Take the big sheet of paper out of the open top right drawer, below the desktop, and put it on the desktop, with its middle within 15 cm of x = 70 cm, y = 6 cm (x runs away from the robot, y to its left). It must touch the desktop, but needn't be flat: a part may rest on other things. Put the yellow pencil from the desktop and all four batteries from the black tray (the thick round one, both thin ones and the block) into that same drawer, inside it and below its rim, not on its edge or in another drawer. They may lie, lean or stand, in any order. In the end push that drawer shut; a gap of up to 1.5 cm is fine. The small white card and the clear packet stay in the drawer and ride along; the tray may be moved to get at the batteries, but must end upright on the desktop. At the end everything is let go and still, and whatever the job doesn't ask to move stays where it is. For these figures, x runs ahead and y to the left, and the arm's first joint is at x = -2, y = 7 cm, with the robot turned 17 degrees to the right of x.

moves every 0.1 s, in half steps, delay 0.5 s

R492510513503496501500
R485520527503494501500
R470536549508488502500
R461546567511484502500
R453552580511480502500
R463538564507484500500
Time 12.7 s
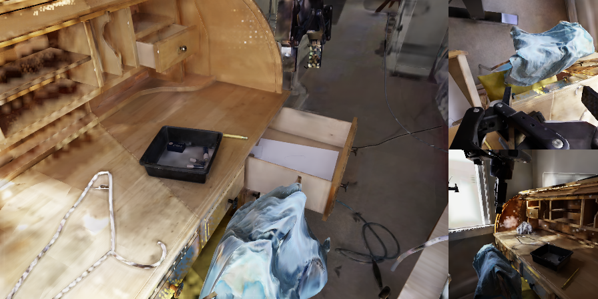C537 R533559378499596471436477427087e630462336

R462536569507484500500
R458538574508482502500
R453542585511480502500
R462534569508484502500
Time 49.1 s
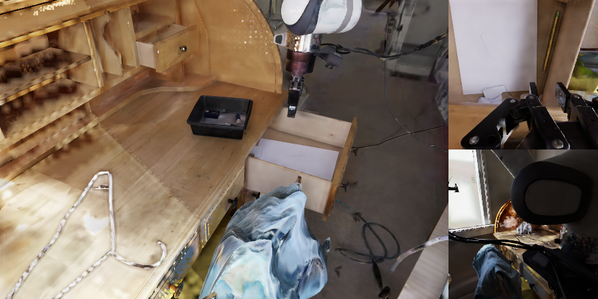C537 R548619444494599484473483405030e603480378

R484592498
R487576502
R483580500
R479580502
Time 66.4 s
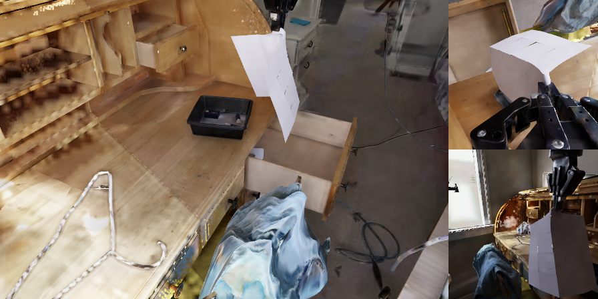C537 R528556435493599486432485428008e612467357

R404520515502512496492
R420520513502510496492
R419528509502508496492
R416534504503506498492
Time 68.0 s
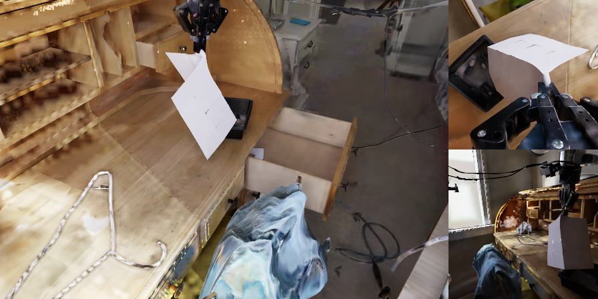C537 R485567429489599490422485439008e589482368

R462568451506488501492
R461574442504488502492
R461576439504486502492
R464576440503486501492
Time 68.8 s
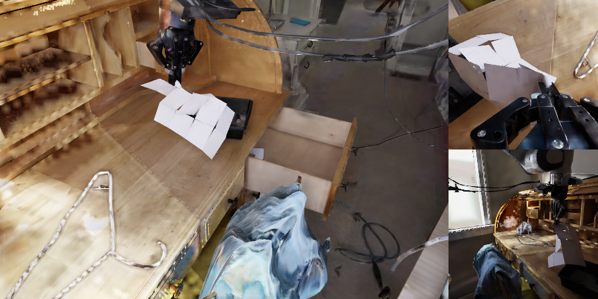C537 R471581415487599490427484433008e582487366

R468588449504480502492
R469588451504478502492
R470590453504474502492
R469592454502474503492
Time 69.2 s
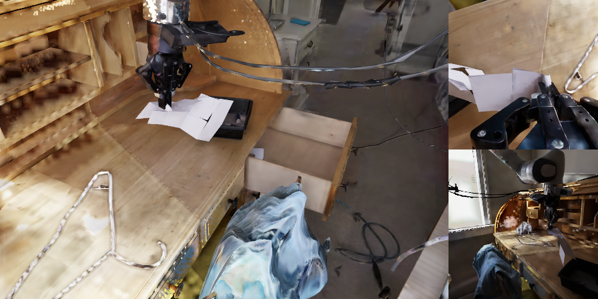C537 R466590405488599489432484429007e578490365

R467590455503474505492
R464590457503472505492
R462588458503472505492
R461582461503472505492
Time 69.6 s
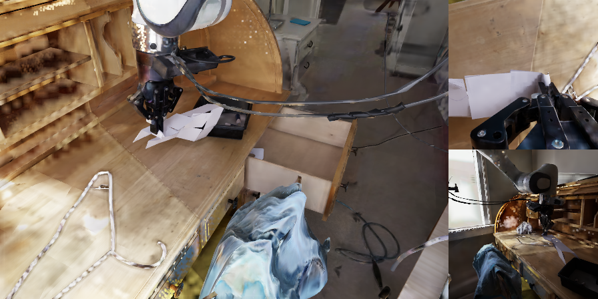C537 R462600396490599488437485424007e574494364

R467566472503478505492
R467558476502484503492
R470550481501488504492
R472544483502490506492
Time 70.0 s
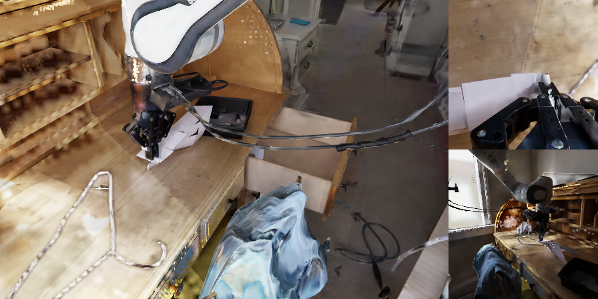C537 R459611389491599488444485419007e570498363

R474542486502490506492
R478538489503492505492
R479536490502492503492
R480534492502492503492
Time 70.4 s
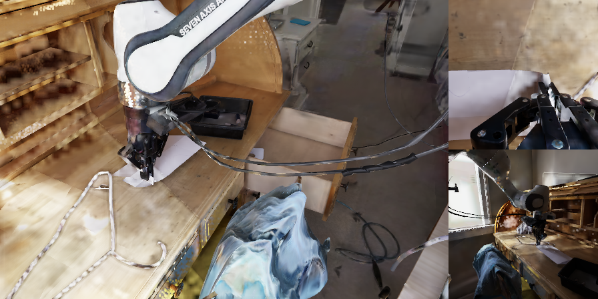C537 R456620382492599487451485414007e565504362

R480532492502494503492
R482532491502494503492
R484530494502494503492
R486526497503494505492
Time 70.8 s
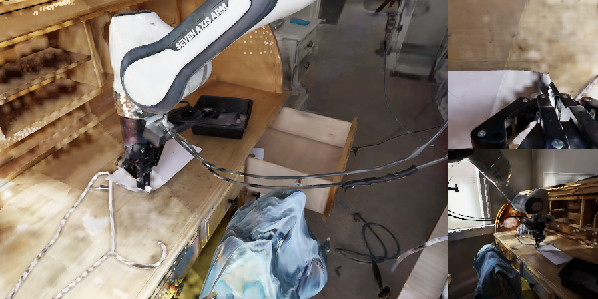C537 R454624379492599487453485413007e564507362

R487522502503496505492
R489518502503496505492
R489518502502496503492
R491518501502496503492
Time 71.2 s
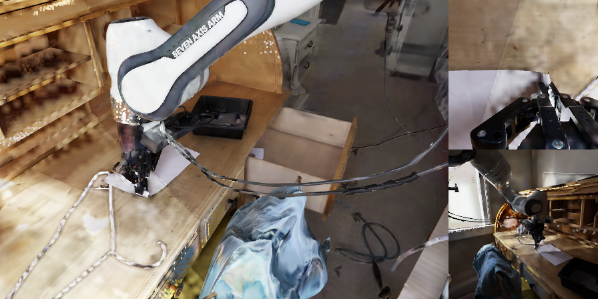C537 R453626378492599487453485413007e562509362

R491516501
R493512500
R494506499
hold
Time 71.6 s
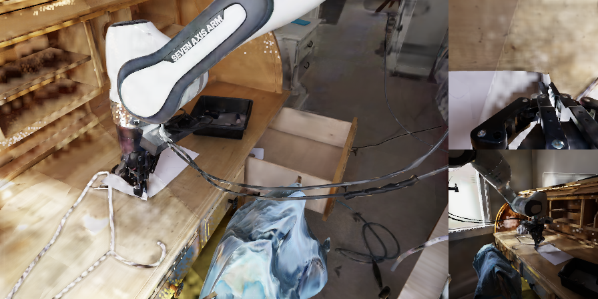C537 R453627377492599487454485413007e562510361

hold
hold
hold
hold
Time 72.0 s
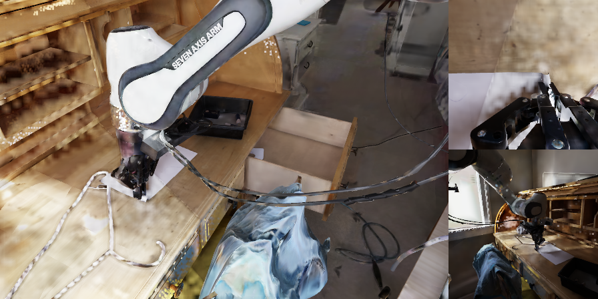C537 R452629377491599488455485412007e561511362

hold
hold
hold
hold
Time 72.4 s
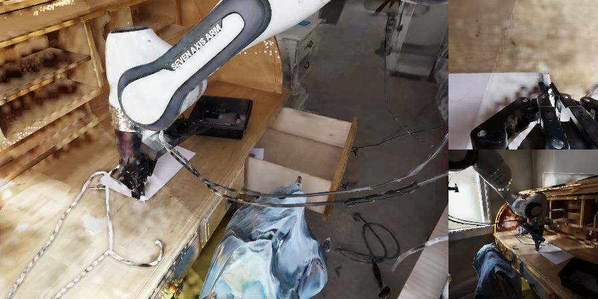C537 R451629377490599488455485412007e561511362

hold
R504500499500500500518
R504500499500500500518
R504500499500500500518
R504500499500500500508
R504500499
R504498499
R503498501
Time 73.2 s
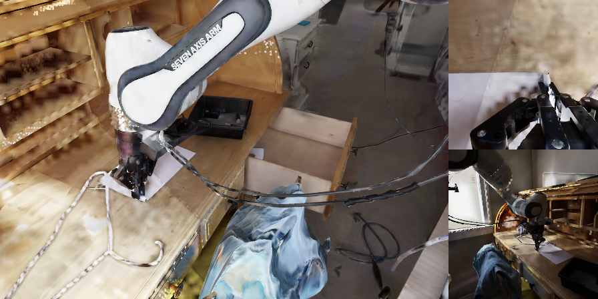C537 R451629377490599488455485412012e561511362

hold
hold
hold
hold
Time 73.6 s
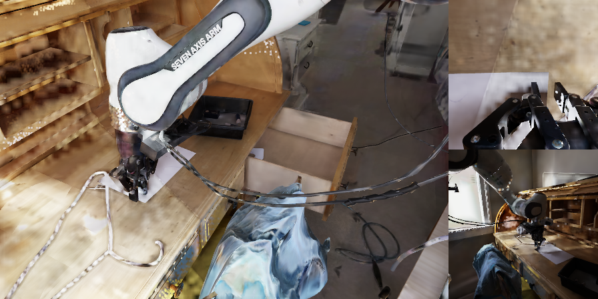C537 R451629377490599488455485412025e561511362

R506482508500504500500
R510468515501506497500
R524432532502514496500
R536402546502522492500
R557392566502532489500
R570392578503540486500
R577424578503542486500
R577454574502542484500
R571478565500540486500
R564492563499540488508
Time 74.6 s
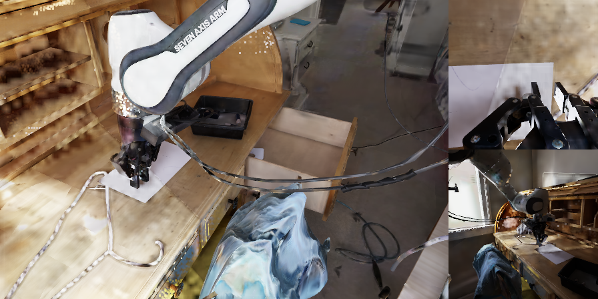C537 R453621383490599490451486414025e564507362

R561496562499538488508
R560496563499538488506
R558494564499538488500
R557492566499538491500
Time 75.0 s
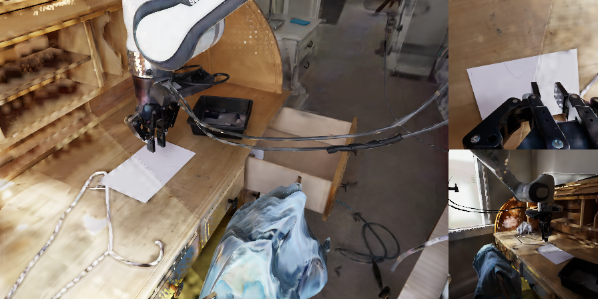C537 R462609397493600495437492423025e570498363

R557490566499538491500
R557490566499538491500
R555490564500540490500
R554490562500540490500
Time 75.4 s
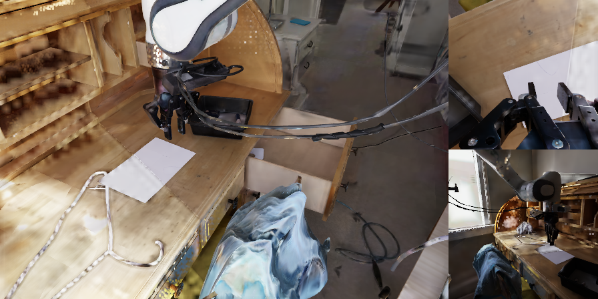C537 R471609409498600497425497434034e572496365

R553492563499538491500
R551492565499538491500
R549492568499538491500
R544490569499538491500
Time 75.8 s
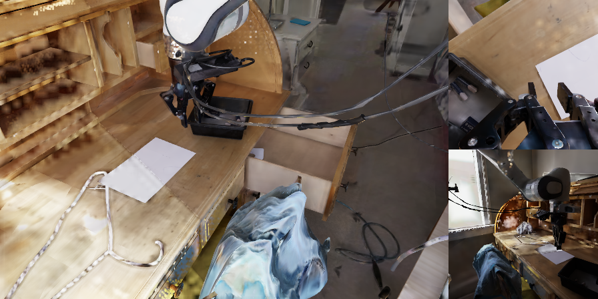C537 R480609422501600499415501447034e574495368

R540490570500538490500
R537492572502538492500
R533498574502538492500
R531504574502538492500
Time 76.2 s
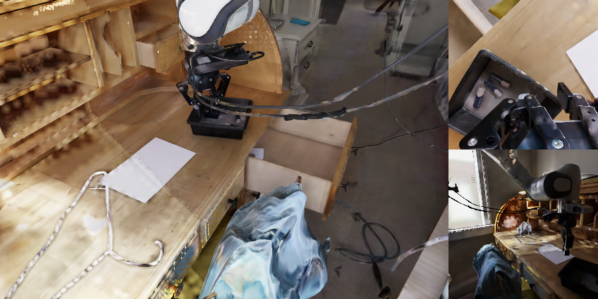C537 R490609434505600501408505461034e576495370

R526506567500534493500
R514508553500528493500
R504518538499522496500
R495526525499518496500
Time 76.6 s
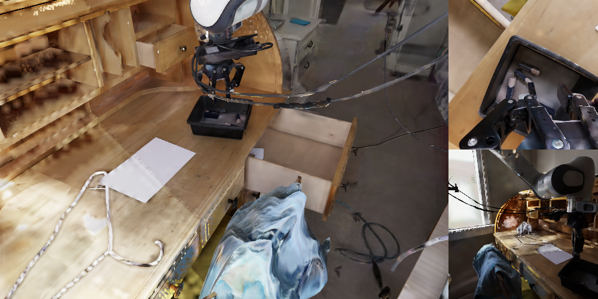C537 R499607445510600501403510477034e577495373

R492532517498516497500
R490530514499514498500
R489526512499512498500
R487522513499512498500
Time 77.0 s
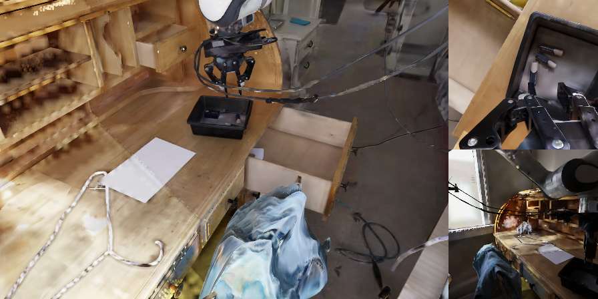C537 R506607455513599501402513489034e578497376

R487520513500512500500
R487520513500510500500
R487520513500510500500
R483514511501510502500
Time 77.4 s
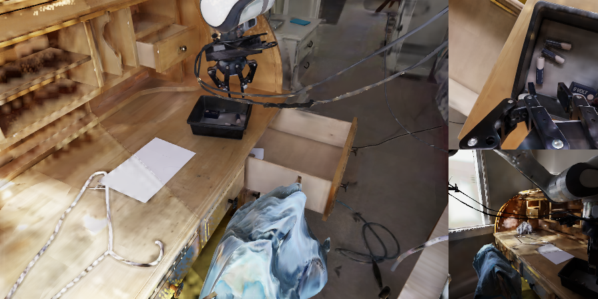C537 R509611458515599501401515494034e577500378

R481510511501510502500
R477508508501508502500
R477506508499508503500
R476506507499508503500
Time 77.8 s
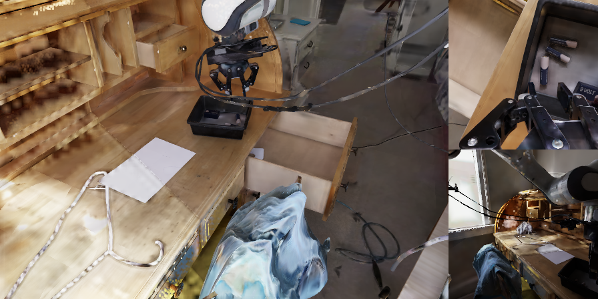C537 R510613459516599500401516496034e577501378

R478506507499508503500
R480506506
R486504505
R492500503
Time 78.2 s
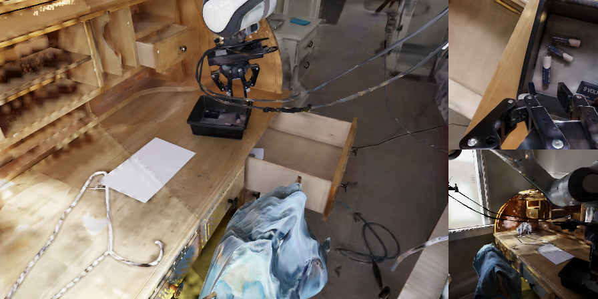C537 R511614460516599500401516497034e577502379

hold
R501494497
R502496496
R504498495
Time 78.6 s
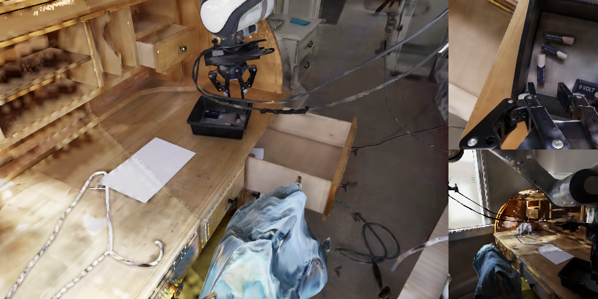C537 R509615460515599500401515500034e576504379

R504498495
R502498496
R502498496
R502498496
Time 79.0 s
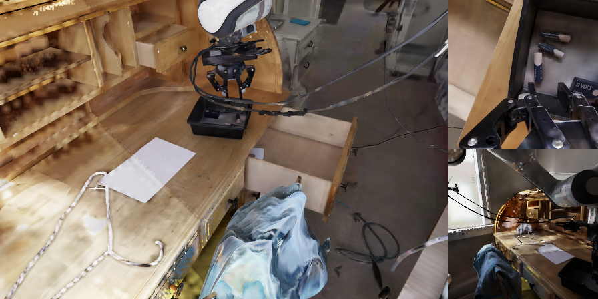C537 R508615461515599500401515500034e575505380

R503500498
R503500498
R503500498
R505508497500498500500
R505516497
R505534497501492502500
R503548501502490503500
R499546503502490503500
R499546506501490504500
R496542508501490504500
